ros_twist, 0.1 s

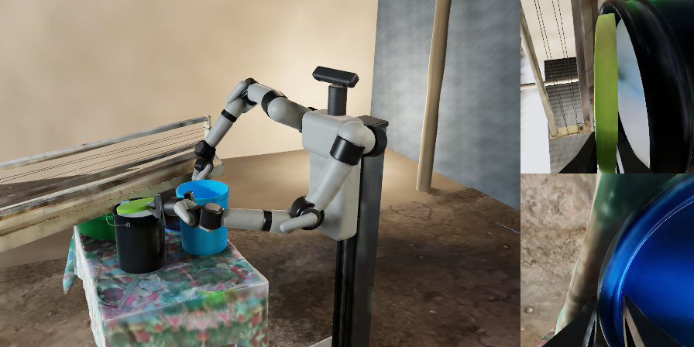R 270 -478 20, 0 10 -100, 99 11 1, 18. L 586 -233 218, 35 -91 -22, -4 22 -97, 12. Base. Camera 1220 1278 912, -54 -77 -34, -82 57 0

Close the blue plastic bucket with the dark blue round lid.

right_twist: {linear: {x: 0.015, y: -0.008, z: 0.026}, angular: {x: -0.01, y: -0.03, z: -0.01}}
right_gripper: {position: 0.000}
left_twist: {linear: {x: -0.001, y: 0.000, z: -0.003}, angular: {x: 0.00, y: 0.00, z: 0.00}}
left_gripper: {position: 0.000}
cmd_vel: {linear: {x: 0.000, y: 0.000}, angular: {z: 0.00}}
